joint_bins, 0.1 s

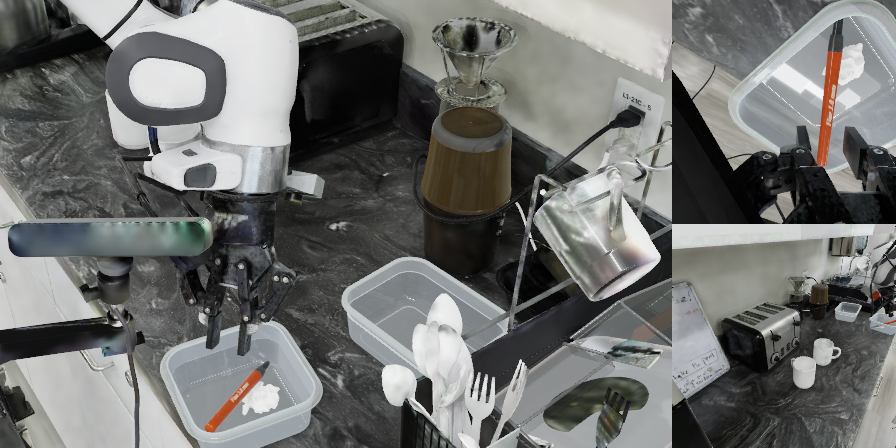R joints -8 21 -34 -117 -13 130 108, 388 -429 100, -29 -23 -93, 62 -78 0, 31. Camera 91 -1063 761, 45 66 -59, 83 -56 0

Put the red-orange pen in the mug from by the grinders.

127 129 128 129 130 128 127 90
